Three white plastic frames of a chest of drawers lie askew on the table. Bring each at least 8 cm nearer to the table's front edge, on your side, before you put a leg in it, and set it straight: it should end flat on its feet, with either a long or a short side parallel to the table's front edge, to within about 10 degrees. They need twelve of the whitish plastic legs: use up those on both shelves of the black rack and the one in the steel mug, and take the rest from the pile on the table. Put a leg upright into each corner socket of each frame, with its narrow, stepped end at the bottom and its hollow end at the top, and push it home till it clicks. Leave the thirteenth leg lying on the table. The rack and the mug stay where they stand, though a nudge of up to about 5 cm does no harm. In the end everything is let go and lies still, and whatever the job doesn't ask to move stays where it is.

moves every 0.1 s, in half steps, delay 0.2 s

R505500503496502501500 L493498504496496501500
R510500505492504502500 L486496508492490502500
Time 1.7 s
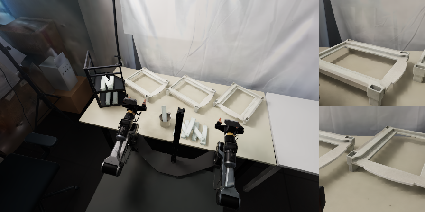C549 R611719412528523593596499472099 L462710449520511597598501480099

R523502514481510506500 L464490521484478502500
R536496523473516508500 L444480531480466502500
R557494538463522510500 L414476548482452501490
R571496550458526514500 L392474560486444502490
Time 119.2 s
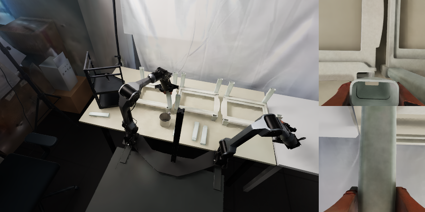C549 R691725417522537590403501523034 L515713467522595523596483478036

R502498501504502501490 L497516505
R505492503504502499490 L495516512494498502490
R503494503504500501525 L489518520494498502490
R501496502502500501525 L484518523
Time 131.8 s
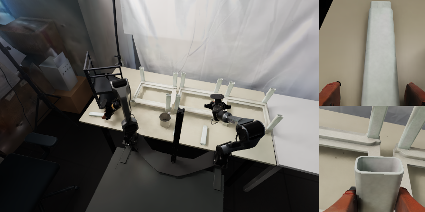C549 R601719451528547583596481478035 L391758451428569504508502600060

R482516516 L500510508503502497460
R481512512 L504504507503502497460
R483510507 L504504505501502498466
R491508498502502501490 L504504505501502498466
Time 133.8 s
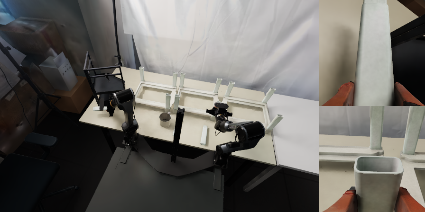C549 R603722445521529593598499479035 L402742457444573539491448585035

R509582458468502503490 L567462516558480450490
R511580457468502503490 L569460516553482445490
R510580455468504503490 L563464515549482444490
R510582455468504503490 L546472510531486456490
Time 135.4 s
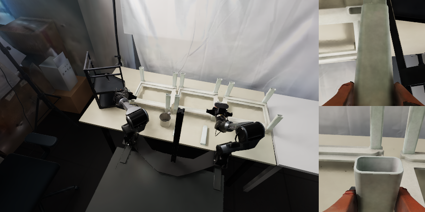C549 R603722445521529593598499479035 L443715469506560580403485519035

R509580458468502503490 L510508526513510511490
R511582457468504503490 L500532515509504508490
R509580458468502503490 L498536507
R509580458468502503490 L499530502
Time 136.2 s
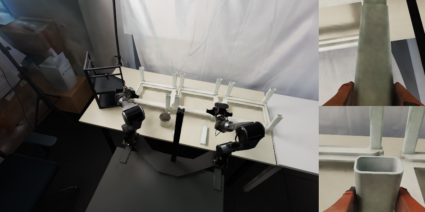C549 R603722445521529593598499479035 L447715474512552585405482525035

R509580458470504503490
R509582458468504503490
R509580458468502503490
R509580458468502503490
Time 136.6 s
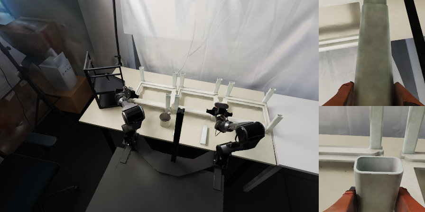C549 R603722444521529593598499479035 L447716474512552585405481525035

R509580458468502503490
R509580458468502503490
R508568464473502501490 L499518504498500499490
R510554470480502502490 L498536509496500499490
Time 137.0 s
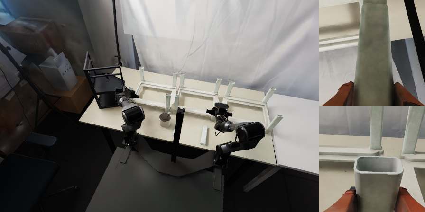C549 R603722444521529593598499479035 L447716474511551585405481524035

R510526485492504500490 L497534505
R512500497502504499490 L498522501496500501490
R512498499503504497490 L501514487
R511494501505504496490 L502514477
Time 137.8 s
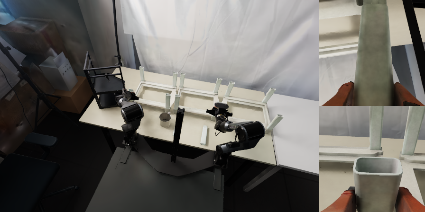C549 R603722445521528594598499479046 L447720474511553584404482523035

R507500490 L526518480
R505498482 L521512486
R500494465 L517512493493502498490
R494496452 L514512498490502495490
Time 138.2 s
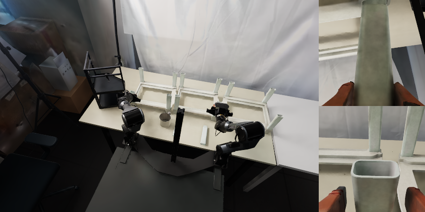C549 R603721445522527594597499478057 L450721471511553584404482523035

R495500445 L503510512483502490490
R497502447495504497500 L493506525476502488490
R485510461487490491500 L487506533471502487490
R475516472480478483500 L481506535469502488490
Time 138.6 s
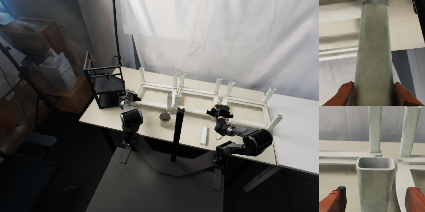C549 R601718438521526594598500478057 L450722472511556582404486523035

R457526481477460469500 L481510528469502488490
R442534487474446460500 L482514524469500486490
R440536488475442451500 L492530500472502489490
R442536486478438446500 L500548479474504495490
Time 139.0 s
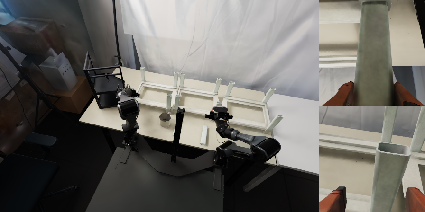C549 R596720434511532594599489492057 L448722478516567572403496525035

R447534482482440443500 L507556467474506497490
R452532478483440440500 L511564459474508497490
R458528477485442440500 L509558460477508498490
R464528475485444440500 L510556462479508498490
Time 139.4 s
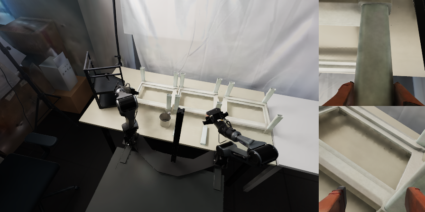C549 R587725432491544589589463527057 L447723479518571568403501524035

R469528473485444440500 L510554462479508498490
R473526470486444437500 L510554462479508498490
R479526469486446437500 L510554464479508498490
R482526468486446437500 L512554463479508498490
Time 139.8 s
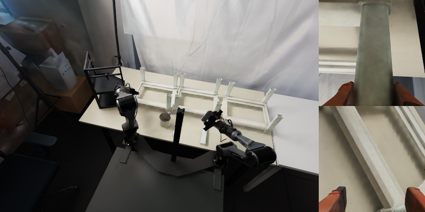C549 R581730428479556580559441556057 L447723479518571568403501524035

R486526467486448437500 L510554464479508498490
R488526466486450435500 L510554464479508498490
R492528465486450435500 L510554462479508498490
R496526466488452437500 L510554462479508498490
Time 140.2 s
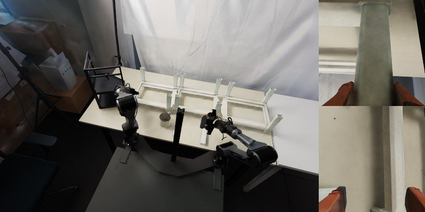C549 R578733423477569569515432572057 L447723479518571568403501524035

R500530465488452435500 L510554464479508498490
R502532464489452434500 L510554464479508498490
R507530467491452432500 L510554464479508498490
R510528468493454431500 L510554462479508498490
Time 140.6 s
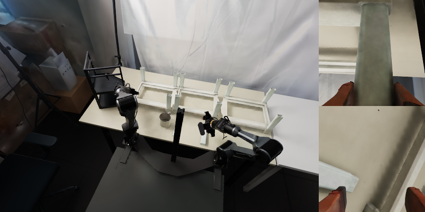C549 R576736417485579560469439573057 L447723479518571568403501524035

R510526468497454432500 L510554464479508498490
R511526468499454432500 L510554464479508498490
R514524469503456432500 L510554464479508498490
R516524468505456432500 L510554462479508498490
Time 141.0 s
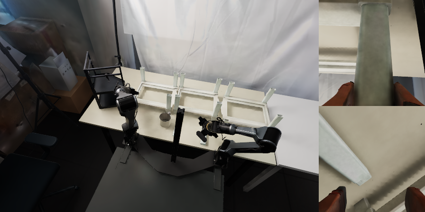C549 R575740412498583555430460559057 L447723479518571568403501524035

R521520473506464440500 L510554462479508498490
R524516476505468446500 L510554464479508498490
R523512485505480461500 L510554464479508498490
R522510490506486469500 L510554464479508498490
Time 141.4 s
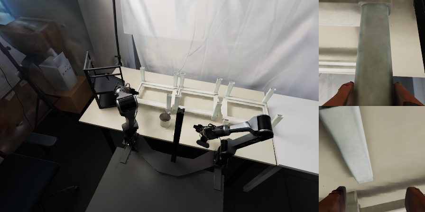C549 R575744407510580559408485537057 L447723479518571568403501524035

R520506496503494480500 L510554462479508498490
R520504498502498487500 L510554464479508498490
R518504499501500489500 L510554464479508498490
R519504501502502491500 L510554464479508498490
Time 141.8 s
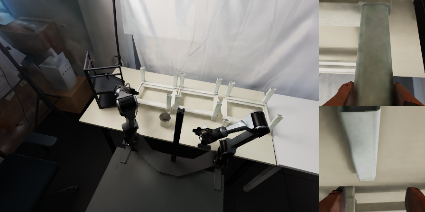C549 R575745405514578561404495528057 L447723479518571568403501524035

R519504501502502491500 L510554462479508498490
R519504501502502491500 L510554462479508498490
R516502499500502494500 L510554464479508498490
R510502499 L510554464479508498490
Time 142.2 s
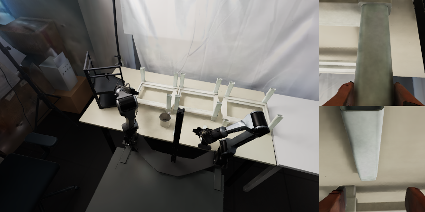C549 R576745405516577561404497529057 L447723479518571568403501524035

R504502501 L510554464479508498490
L510554464479508498490
L510554464479508498490
L510554464479508498490
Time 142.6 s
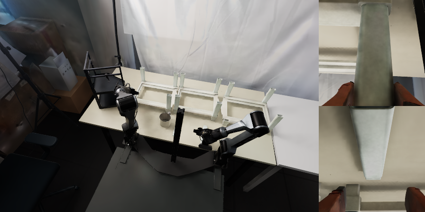C549 R577745405518577562404499529057 L447723479518571568403501524035

R499512498 L508544469483506499490
R501524498500498500500 L505536474485506498490
R501542498 L500518485492502500490
R499556498501496502500 L499502496498500501490
R498554499 L498496499500500500490
R493546498 L494496502502500501490
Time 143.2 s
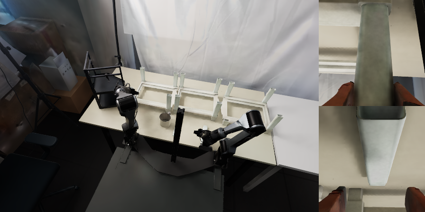C549 R579749405520576562404501529057 L447723479518571568403501524035

R493540498 L494500502501500502519
R493536498 L496500501500500500519
R493530498 L498500499498500499517
R495522497 L496500499
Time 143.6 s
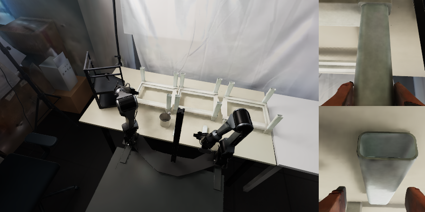C549 R580757406520576562404502528057 L447723480518571568403501525043

R495514497499500502460 L493486491
R497508497499500502460 L491472484
R497504497499498502460 L491444467
R497504497498498501466 L489420453
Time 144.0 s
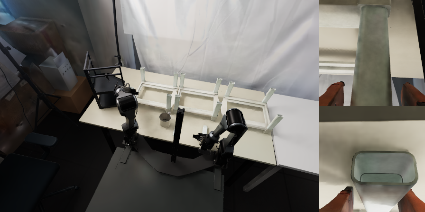C549 R579760406519576563404501528039 L446723479518572567403501525053

R497504497498500501466 L489426453504510513500
R499504496496500501466 L490442459503518526500
R499504496 L493460469504534544500
R499504496 L493466475509544560500
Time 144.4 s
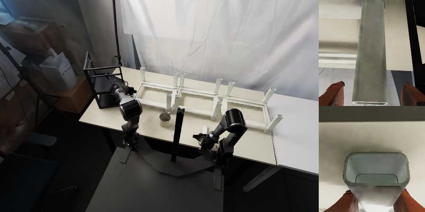C549 R579760406519575563404501528034 L445713473518572567404499527053

R497496497 L491472477509550568500
R497490497 L493476481508554573500
R497470497 L493478483509556574500
R496454499 L492478486509558574500
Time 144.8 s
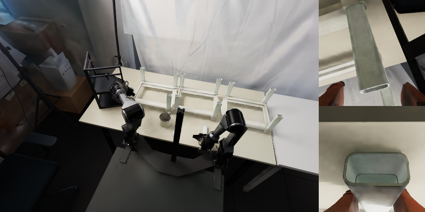C549 R579760406519576563404501527034 L444709470513573567414475544053

R504436513504514507490 L491476490507558575500
R513426525505528509490 L490476493507556575500
R526422538506548519490 L488474493508556577500
R533424543505564526490 L486474494508556577500
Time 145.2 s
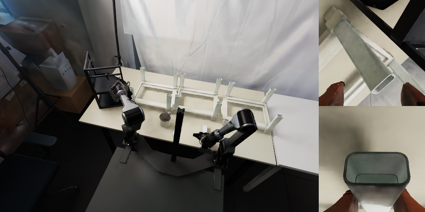C549 R578755405517578560404499527034 L443707467508575566447447566053

R537432543506572534490 L484474496508556577500
R541438540507574538490 L485474498507556575500
R542442536507574540490 L485472498505556576500
R542444532510574541490 L487472498505556576500
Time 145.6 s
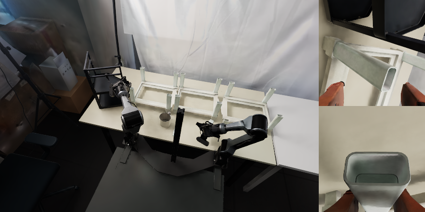C549 R583744412524580555421483559034 L442706466500575566500434575053

R544448529510574543490 L485472498503556576500
R543448527512574542490 L485472498504556578500
R543450527513574544490 L485472498501556577500
R539448526515574546490 L487474498501554577500
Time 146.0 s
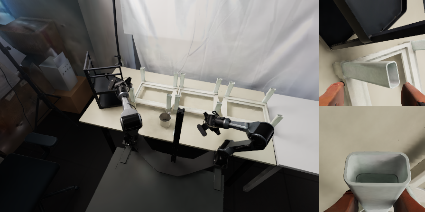C549 R589736417527584547457466584034 L441704465494574567548443567053

R541448526518574547490 L487476498499554575500
R539448526520574546490 L487476498499552575500
R539448528522572548490 L489480497498546567500
R539448528524572547490 L489482497498540559500
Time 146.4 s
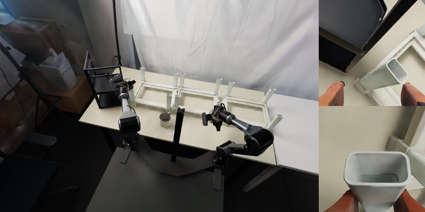C549 R597730421526587541503457590034 L440701465488571569584470546053

R539446528525572549490 L491484498500528544500
R539446528526570549490 L494486500501520531500
R540446530526570549490 L494488500503510518500
R540448530526570549490 L496488499505504511500
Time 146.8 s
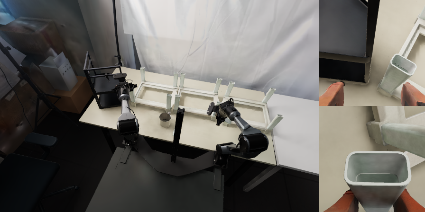C549 R604724424521589540549455574034 L439700464483569570597497526053

R542450530527568551490 L496488499506502507500
R542454532527568551490 L496490499506500505500
R542456532528566552490 L496490501
R543458533528566552490 L494490502
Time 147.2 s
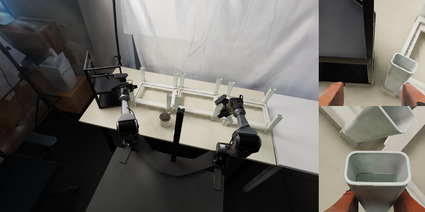C549 R612718428514589544584465543034 L439700464483569571597502522053

R543462533528564554490 L496492501
R543464533528562554490 L498494501
R540474530527556551490
R537482529526550547490
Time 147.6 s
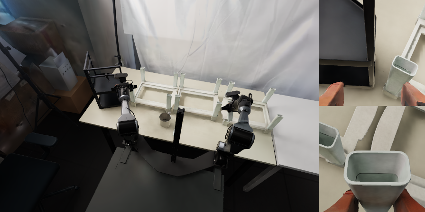C549 R619714432507586551599490505034 L438699464482567572597503522053

R528506523522534533490
R520528517517524522490
R509538510510512512490
R506532507506504505490
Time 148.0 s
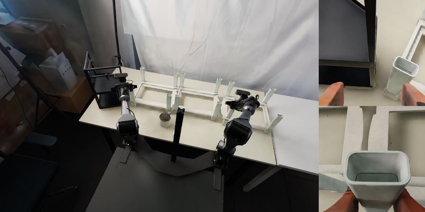C549 R624715436501581559597514479034 L438699464481567572597503523053

R506514505
R506500505
R503492503
R503492503
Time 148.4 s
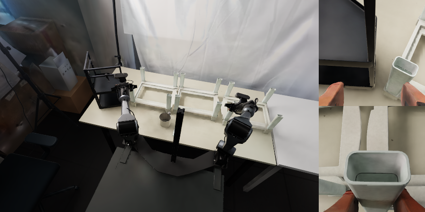C549 R624721436500580560595518476034 L438699464481567572597503522053

R503492503
R503492503
R503492503
R502494501
R502494501
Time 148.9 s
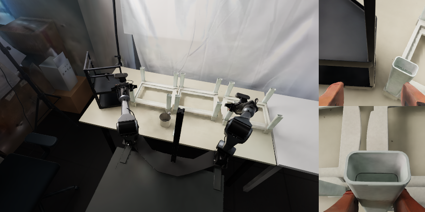C549 R624721436500579561595519476034 L438699464481567572597503522053

R501494502
R501496502
R501496502
R501496502
R501496502
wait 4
R498518499499500504490
R497538497498500507490
R496542493496500507490
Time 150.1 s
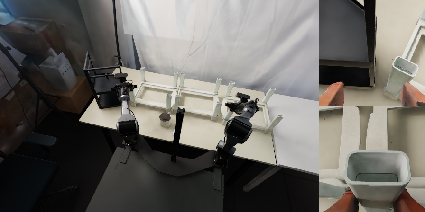C549 R625720437500579562595519476034 L438699464481567572597503522053

R495538491493500506490
R502526499493500504490
R507520509495500504490
R516518512
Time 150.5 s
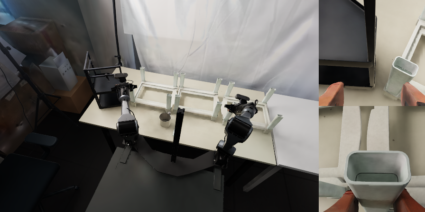C549 R624723437498579561595521476034 L438699464481567572597503522053

R523514514
R527514507
R528514502
R524514497
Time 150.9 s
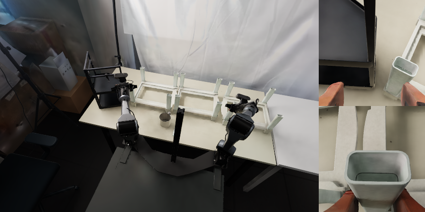C549 R627725439498579561595521476034 L438699464481567572597503522053

R520512496
R510510493499498498490
R501508489503498495490
R485510485507500488490
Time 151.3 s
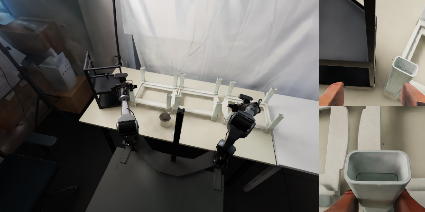C549 R631726439498579561595521475034 L438699464481567572597503522053

R474510481513502482490
R466510476516502477490
R458512477516500477490
R457516475515500479490
